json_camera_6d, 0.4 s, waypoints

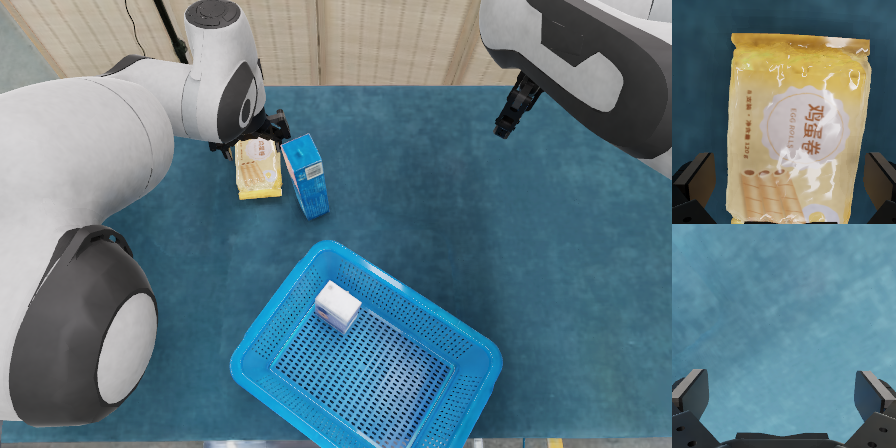R 260 -164 662, 0 39 92, 58 -75 32, 85. L -158 -140 881, -1 39 92, 98 -18 9, 85. Camera 824, 0 -39 -92
{"right": {"position": [0.260, -0.164, 0.662], "rotation": [-0.817, -0.533, 0.221, 0.577, -0.751, 0.321], "gripper": 0.085}, "left": {"position": [-0.158, -0.140, 0.881], "rotation": [-0.204, -0.902, 0.380, 0.979, -0.185, 0.087], "gripper": 0.085}}

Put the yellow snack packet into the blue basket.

{"right": {"position": [0.260, -0.161, 0.663], "rotation": [-0.815, -0.535, 0.223, 0.580, -0.749, 0.320], "gripper": 0.085}, "left": {"position": [-0.153, -0.141, 0.885], "rotation": [-0.123, -0.914, 0.387, 0.992, -0.110, 0.053], "gripper": 0.085}}
